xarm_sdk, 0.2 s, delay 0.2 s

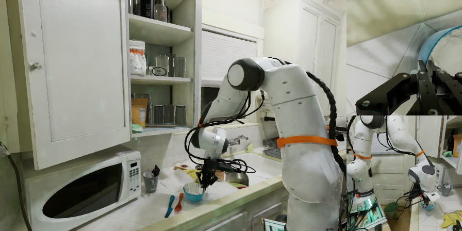R 373 -313 48, 21 19 -96, 77 57 28, 8. Camera 179 560 541, 39 -91 -10, -92 -39 0
arm.set_servo_cartesian([373.4, -313.0, 47.7, 163.8, -1.8, 126.9])
arm.set_gripper_position(78)

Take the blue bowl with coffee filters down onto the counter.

arm.set_servo_cartesian([368.6, -315.0, 44.4, 164.1, -1.2, 126.6])
arm.set_gripper_position(0)
